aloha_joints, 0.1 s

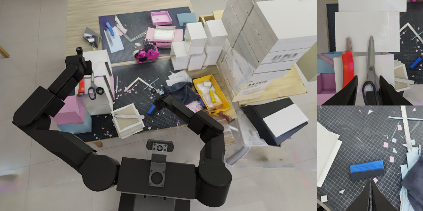R joints -51 11 71 -68 -51 0 53, 522 54 113, 32 42 -85, 79 -61 0, 2. L joints 98 -62 -91 88 89 40 -78, 509 436 411, 33 8 -94, 25 -97 1, 34. Camera -84 -2 1266, 45 3 -89, 10 -99 2
[1.714, -1.091, -1.594, 1.544, 1.553, 0.705, -1.355, 0.34, -0.888, 0.187, 1.232, -1.190, -0.887, -0.005, 0.922, 0.02]

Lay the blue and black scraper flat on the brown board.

[1.714, -1.091, -1.594, 1.544, 1.553, 0.705, -1.355, 0.35, -0.861, 0.193, 1.231, -1.117, -0.868, -0.001, 0.851, 0.00]
